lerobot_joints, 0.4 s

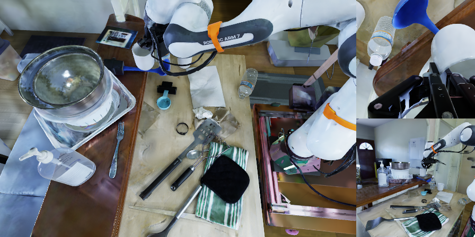R joints -32 9 12 -105 -15 136 31, 641 -279 307, 30 -28 -91, 69 73 0, 11. Camera 475 308 862, 4 -45 -89, -100 -9 0
{"j1.pos": -32.3, "j2.pos": 8.7, "j3.pos": 11.7, "j4.pos": -104.8, "j5.pos": -15.2, "j6.pos": 136.0, "j7.pos": 30.8, "grip.pos": 13}

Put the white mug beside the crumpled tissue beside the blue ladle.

{"j1.pos": -33.4, "j2.pos": 20.6, "j3.pos": 9.7, "j4.pos": -88.3, "j5.pos": -15.2, "j6.pos": 130.0, "j7.pos": 27.8, "grip.pos": 0}
